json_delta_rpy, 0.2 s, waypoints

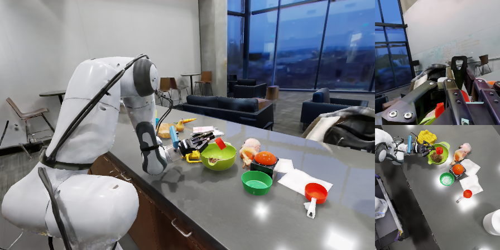R 604 150 182, 75 -56 34, -52 -83 -22, 20. Camera -22 -364 526, 64 69 -33, 72 -70 -7

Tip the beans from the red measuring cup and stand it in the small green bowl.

{"arm": {"position": {"x": -2.4, "y": -3.6, "z": -1.5}, "rotation": {"roll": -0.2, "pitch": 0.3, "yaw": 0.0}, "grip": 0.00}}
